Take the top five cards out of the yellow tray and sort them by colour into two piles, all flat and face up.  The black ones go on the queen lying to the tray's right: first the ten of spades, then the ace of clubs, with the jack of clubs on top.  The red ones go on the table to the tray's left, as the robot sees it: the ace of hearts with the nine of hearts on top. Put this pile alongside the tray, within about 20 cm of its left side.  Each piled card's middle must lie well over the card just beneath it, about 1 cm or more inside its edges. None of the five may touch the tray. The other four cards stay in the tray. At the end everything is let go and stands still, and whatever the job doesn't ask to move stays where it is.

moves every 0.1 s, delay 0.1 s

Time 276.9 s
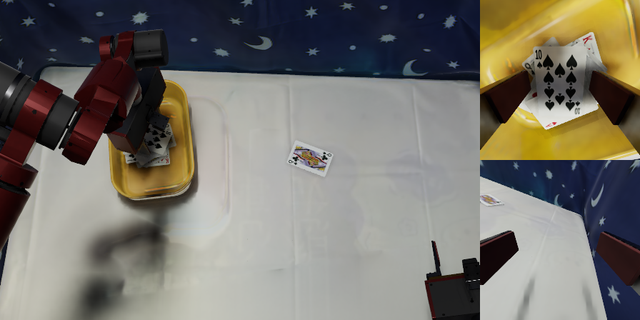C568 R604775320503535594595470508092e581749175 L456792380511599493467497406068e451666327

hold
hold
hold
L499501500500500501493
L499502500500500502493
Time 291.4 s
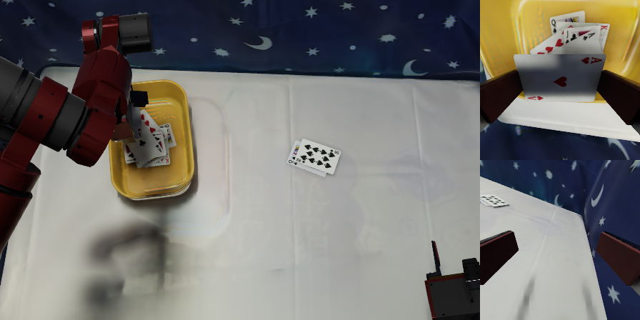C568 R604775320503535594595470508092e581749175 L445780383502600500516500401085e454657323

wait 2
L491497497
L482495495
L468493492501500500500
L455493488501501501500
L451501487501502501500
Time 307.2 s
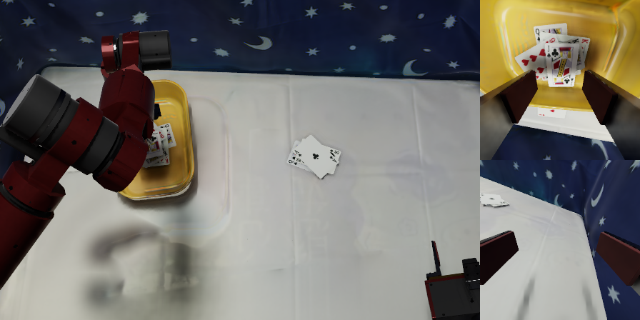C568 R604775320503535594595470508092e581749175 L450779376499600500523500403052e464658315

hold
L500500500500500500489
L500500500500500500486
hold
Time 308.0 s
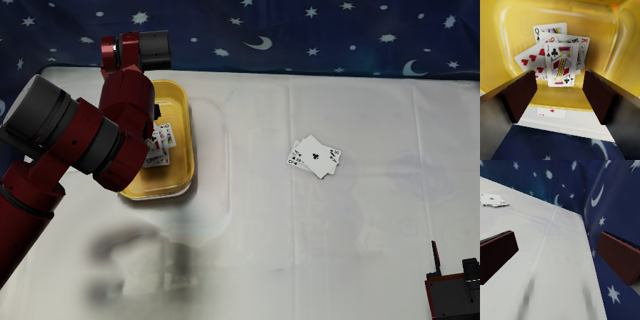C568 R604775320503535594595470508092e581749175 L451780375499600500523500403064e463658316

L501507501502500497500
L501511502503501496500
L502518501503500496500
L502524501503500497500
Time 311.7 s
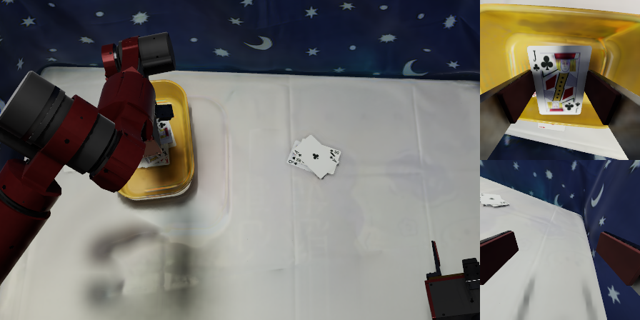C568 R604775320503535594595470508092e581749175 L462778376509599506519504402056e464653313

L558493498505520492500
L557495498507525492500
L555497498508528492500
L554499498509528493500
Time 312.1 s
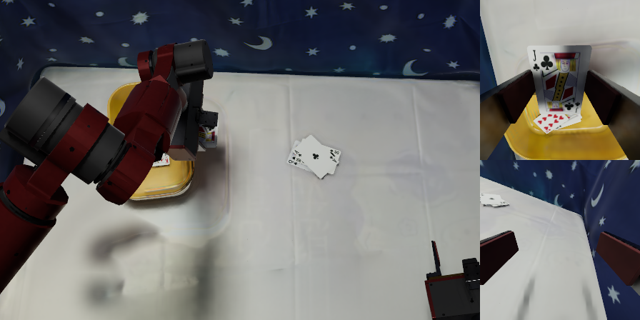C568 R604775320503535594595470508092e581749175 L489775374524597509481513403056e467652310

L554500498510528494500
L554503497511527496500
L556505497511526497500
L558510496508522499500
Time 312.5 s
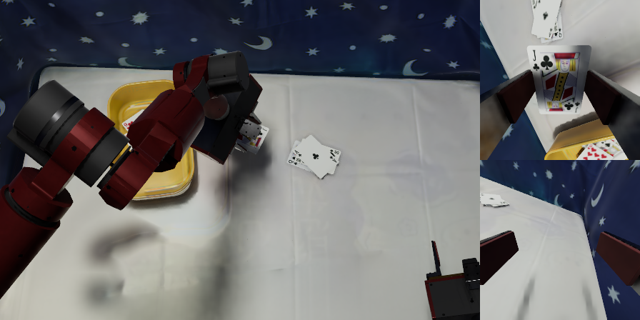C568 R604775320503535594595470508092e581749175 L509775373535593511450529418056e469655308

L560513496507518501500
L554520495504511501500
L548524495501505501500
L533527495
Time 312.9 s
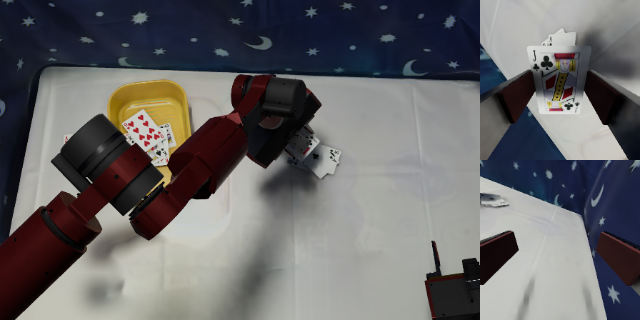C568 R604775320503535594595470508092e581749175 L536782372537592512434536434056e475672304

L522527495
L511521497
L504515497
L501508499500499500514
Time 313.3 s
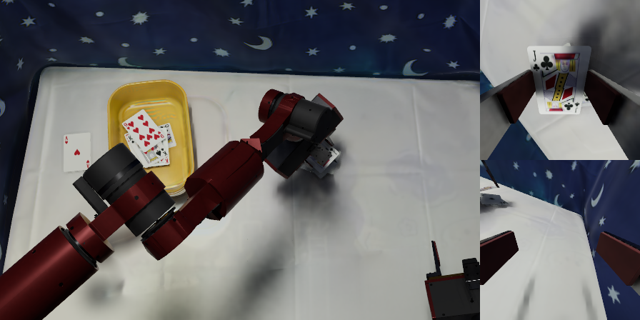C568 R604775320503535594595470508092e581749175 L543790369537592511432535435056e476687303

L500504500500499500512
hold
hold
hold
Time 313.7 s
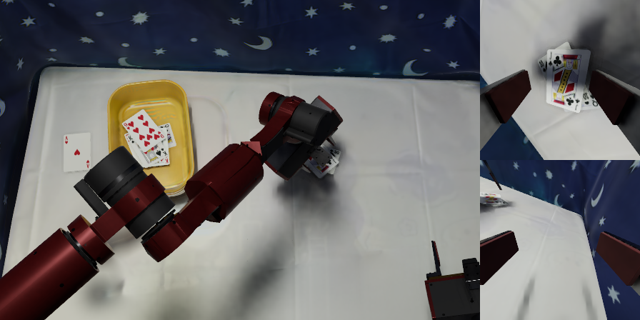C568 R604775320503535594595470508092e581749175 L543791369537592511433535435068e475687303

hold
L497491501
L494482501
L478475504
L463471507
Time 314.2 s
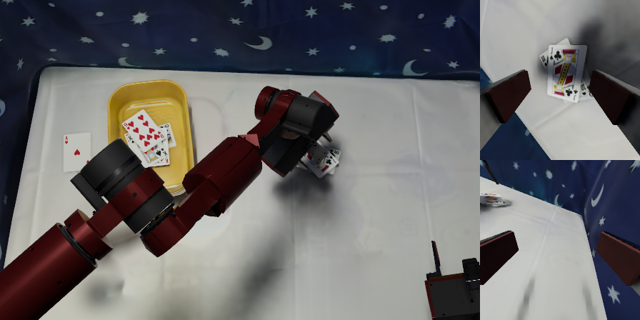C568 R604775320503535594595470508092e581749175 L537786369536593511432534435068e474678305

L447477507500500500500
L436478513500501501500
L432484512499501505500
L432489512498502509500
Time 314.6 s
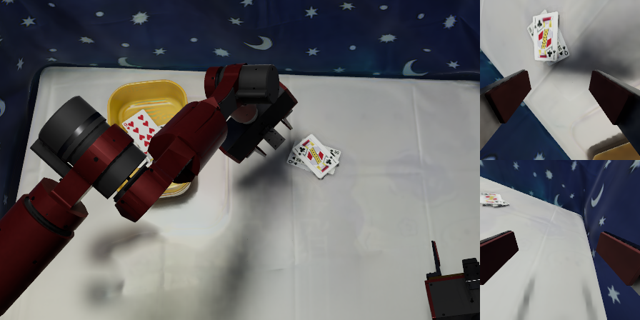C568 R604775320503535594595470508092e581749175 L516778374534593510431533436068e470661309

L432494511497503512500
L433497511497503514500e486495512
L434500509496503514500
L433502509495503514500
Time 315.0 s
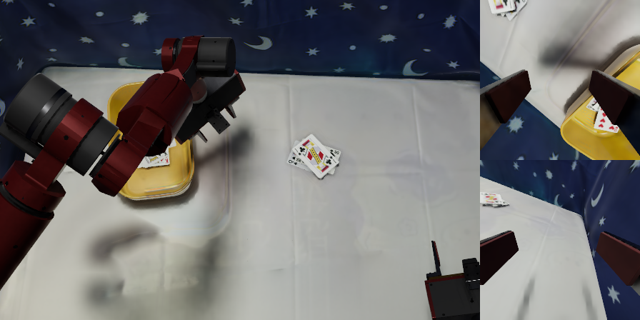C568 R604775320503535594595470508092e581749175 L487776379517598506423517438068e464656314

L438505509496502511500
L440508508497502509500
L451509507498501505500e490509510
L461509506e491508509
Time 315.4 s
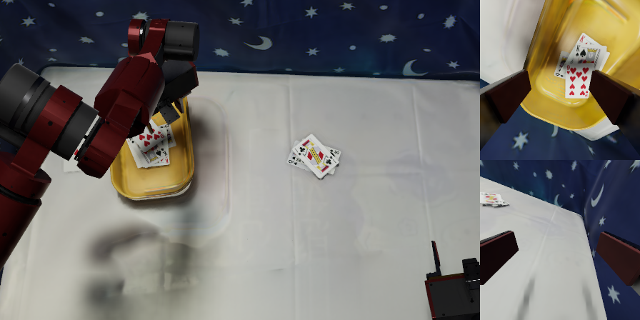C568 R604775320503535594595470508092e581749175 L459779385501600501419501441068e458659320

L474508503
L483506502
L492503501
hold
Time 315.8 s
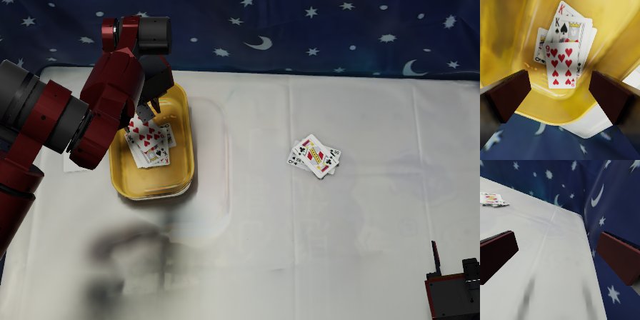C568 R604775320503535594595470508092e581749175 L451781385501600500420500441068e455661323

hold
hold
L500506500500499501500
L500513500
L500520500
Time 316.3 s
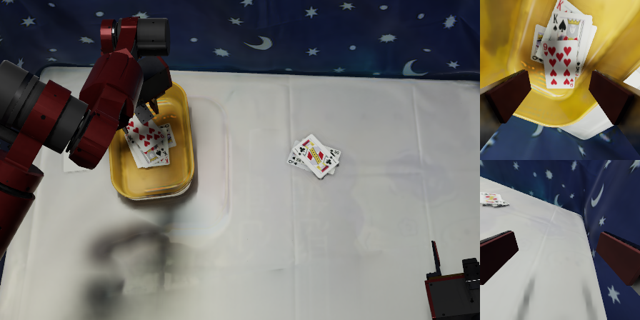C568 R604775320503535594595470508092e581749175 L450783385500600500420500440068e455662324

L499524500500498500500
L499522499
L500518499
L500513500e503514499
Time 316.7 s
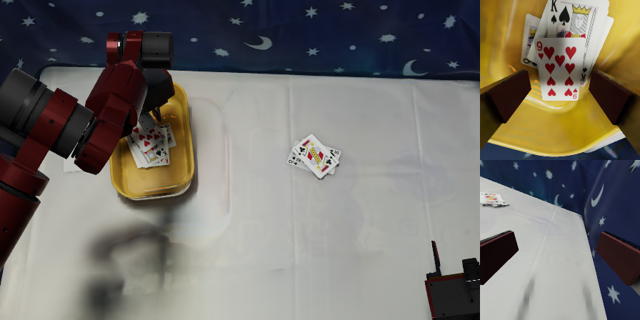C568 R604775320503535594595470508092e581749175 L451792385500600500421500439068e454669324

L500509499e504512498
L500506499
L500504500
hold
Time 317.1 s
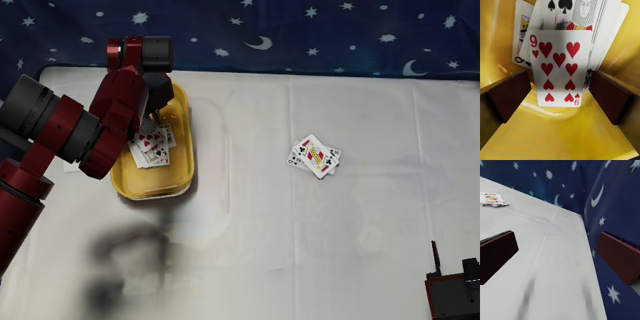C568 R604775320503535594595470508092e581749175 L450795386500600500421500438068e455673325

hold
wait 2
L500500500500500500494
L500501500500500500494
L500501500500500500488
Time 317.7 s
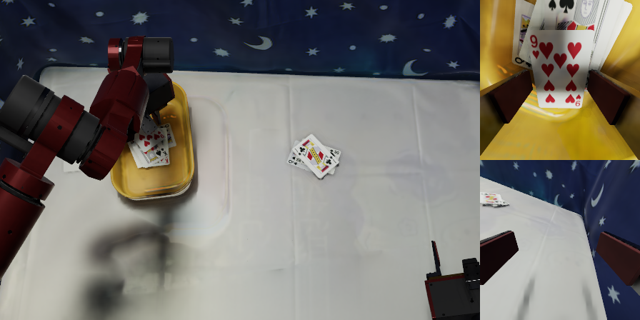C568 R604775320503535594595470508092e581749175 L450795386500600500421500438063e455673325

L500500500500500500489
hold
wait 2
L500495500500500500506
L500491500
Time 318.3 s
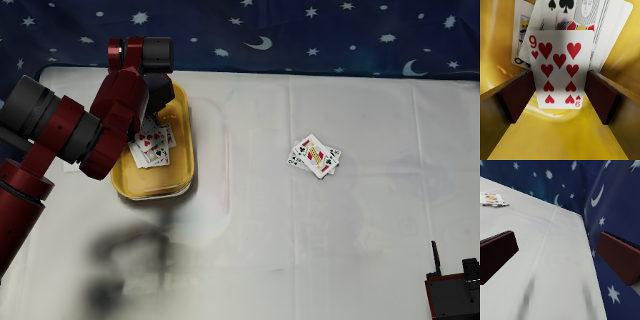C568 R604775320503535594595470508092e581749175 L450795386500600500421500438056e455672324

L500479500
L500468500
L501466502
L501470501
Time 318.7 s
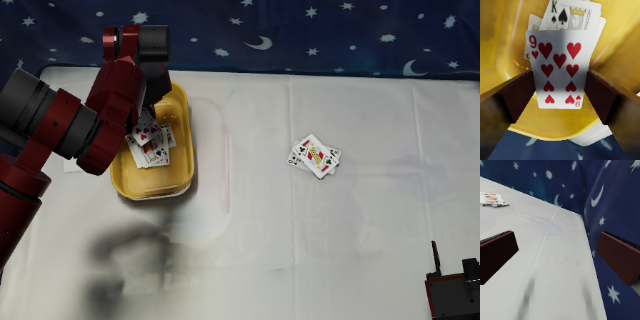C568 R604775320503535594595470508092e581749175 L450784386500600500422500438056e456665323

L500483501
L500495501
hold
hold
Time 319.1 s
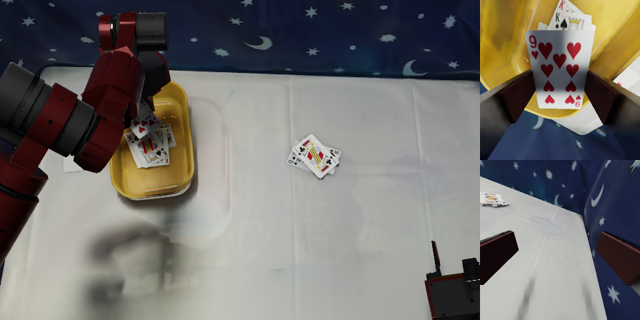C568 R604775320503535594595470508092e581749175 L450779386500600501422500438056e456660322

L492498497
L484496495
L472493492500497500500
L461492488500495500500
L452493486500491500500
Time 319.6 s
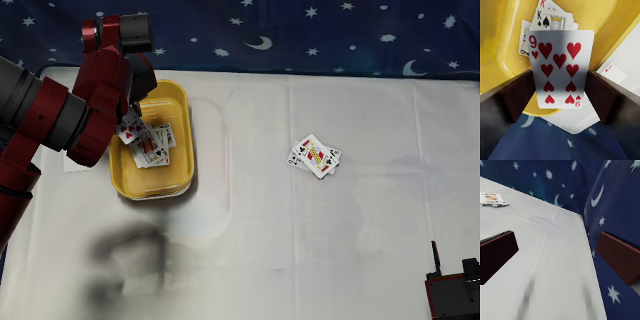C568 R604775320503535594595470508092e581749175 L441778382500600499423499437056e454656323

L447496484500487500500
L453505486501488500500e468483513
L461514488501490500500e466491515
L474527491500493500500
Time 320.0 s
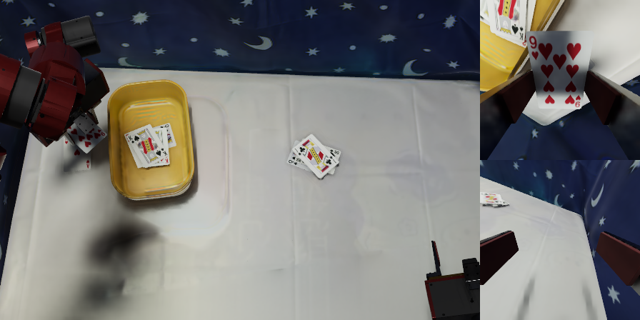C568 R604775320503535594595470508092e581749175 L421779377499600500434500425056e445650327

L483537494499496500500
L492536496
L498531498e486519509
L500520499e487510507
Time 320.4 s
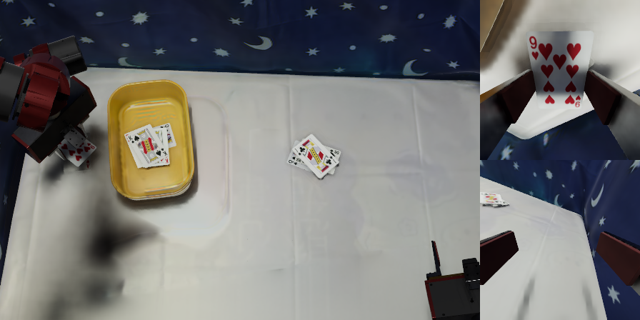C568 R604775320503535594595470508092e581749175 L415794375499600500438499422056e438657332

L500513499
L499507500500500500514
L499503500500499500512
hold
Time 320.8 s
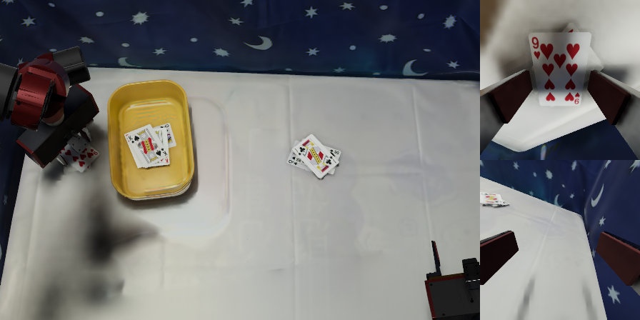C568 R604775320503535594595470508092e581749175 L415797375500600499438499422068e435660334

hold
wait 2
L500492500
L500484500
L500469501
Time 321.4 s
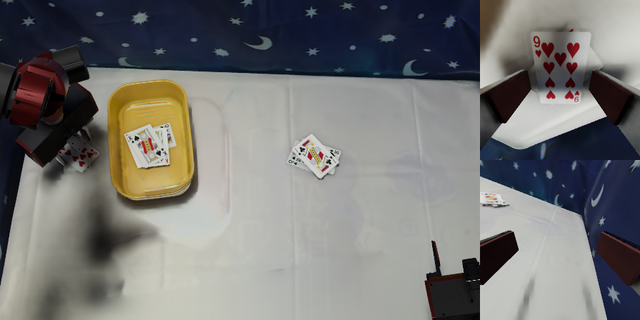C568 R604775320503535594595470508092e581749175 L414795375500600500438500421068e435658333

L500458500
L501456502
L500456502
L500465501
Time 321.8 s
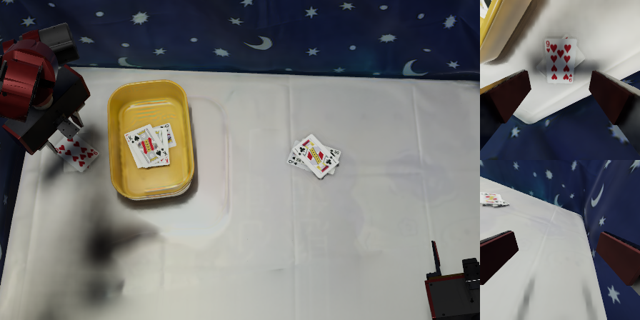C568 R604775320503535594595470508092e581749175 L414776375500600500439500421068e436645330

L500473501
L500486500
L500496501
hold
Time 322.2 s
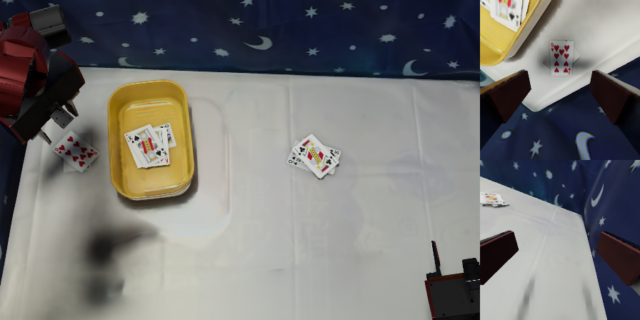C568 R604775320503535594595470508092e581749175 L414769376500600500439500421068e437639327

hold
hold
hold
hold
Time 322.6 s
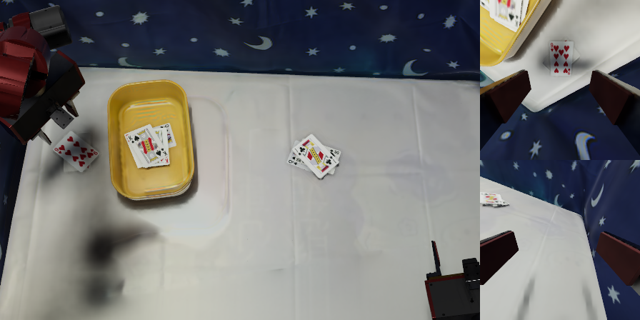C568 R604775320503535594595470508092e581749175 L414769376500600500439500421068e437639327

hold
hold
hold
hold
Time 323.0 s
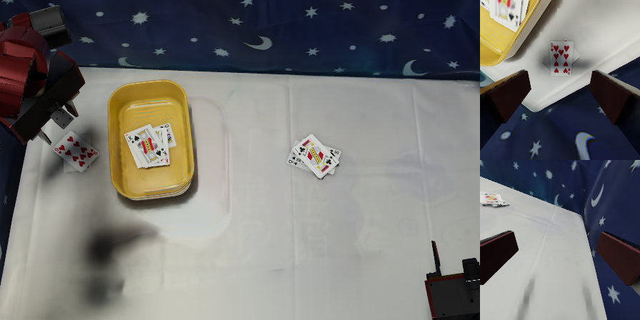C568 R604775320503535594595470508092e581749175 L414769376500600500439500421068e437639327

hold
hold
hold
hold
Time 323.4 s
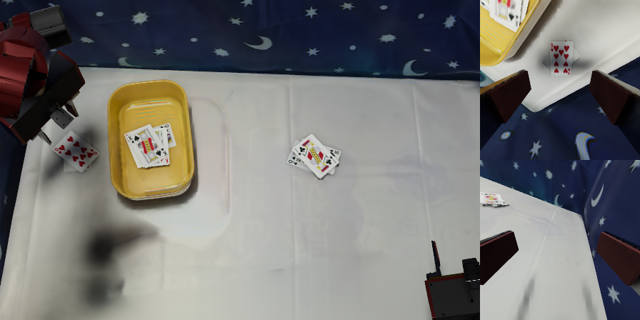C568 R604775320503535594595470508092e581749175 L414769376500600500439500421068e437639327

done
